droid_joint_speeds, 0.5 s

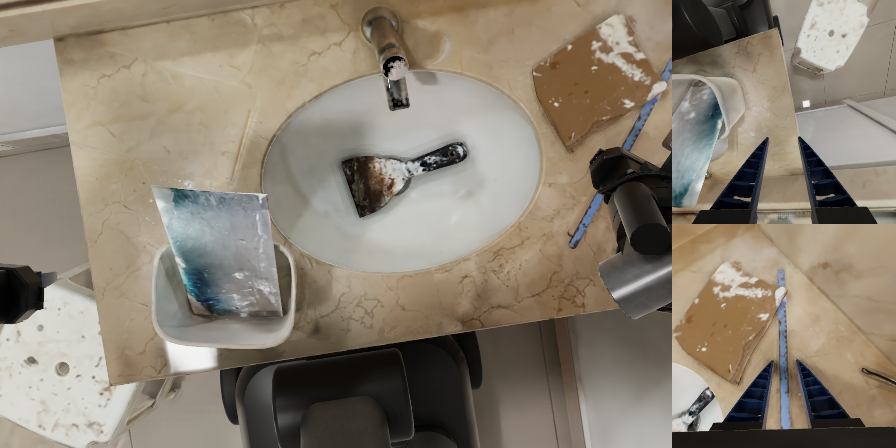R joints 5 -54 14 -110 -16 66 -21, 322 -434 13, 40 -29 -87, -60 -80 0, 31. L joints -49 95 -54 -120 -87 -69 62, 296 322 177, -1 -8 -100, 20 98 -8, 40. Camera 317 -42 831, -2 2 -100, -15 -99 -2

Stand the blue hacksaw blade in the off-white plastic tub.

[-0.01, 0.00, 0.00, 0.02, -0.01, -0.01, -0.01, 0.70, 0.00, 0.00, 0.00, 0.00, 0.00, 0.00, 0.00, 0.60]
